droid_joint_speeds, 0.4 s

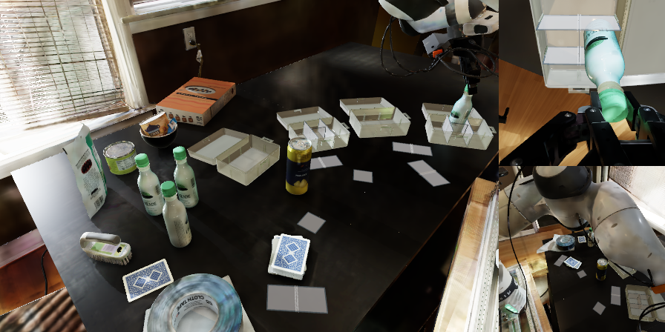R joints -5 67 -69 -106 48 125 72, 199 -591 154, -37 -12 -92, 33 -94 0, 28. Camera 195 495 546, 49 -63 -60, -80 -60 -3

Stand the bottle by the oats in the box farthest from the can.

[0.00, 0.00, 0.00, 0.00, 0.00, 0.00, 0.01, 0.36]
